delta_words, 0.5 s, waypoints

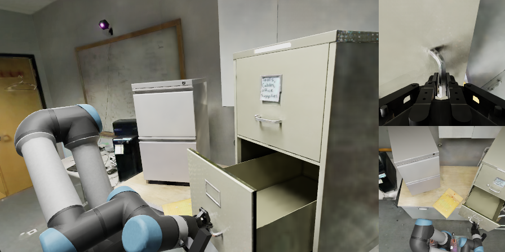R 19 465 547, 52 54 67, -52 82 -25, 11. Camera 690, -2 23 97, 100 8 0

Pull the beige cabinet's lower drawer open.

R left 31 up 1 near 14 tipaway 0 close 11
